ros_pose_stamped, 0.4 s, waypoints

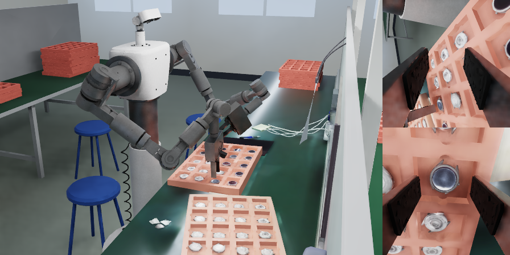R 399 -102 76, 6 0 -100, 5 -100 0, 51. L 335 166 149, -62 -54 -57, 29 52 -80, 34. Camera 851 -1681 888, -32 88 -34, 94 34 0
right_pose: {position: {x: 0.3987, y: -0.1015, z: 0.0757}, orientation: {x: -0.999, y: -0.024, z: -0.028, w: 0.001}}
right_gripper: {position: 0.0511}
left_pose: {position: {x: 0.3346, y: 0.1659, z: 0.1491}, orientation: {x: -0.283, y: -0.841, z: 0.398, w: 0.233}}
left_gripper: {position: 0.0341}

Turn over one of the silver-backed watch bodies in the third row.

right_pose: {position: {x: 0.3289, y: -0.0979, z: 0.0605}, orientation: {x: -1.000, y: 0.003, z: -0.025, w: 0.001}}
right_gripper: {position: 0.0509}
left_pose: {position: {x: 0.3346, y: 0.1659, z: 0.1490}, orientation: {x: -0.283, y: -0.841, z: 0.398, w: 0.233}}
left_gripper: {position: 0.0343}
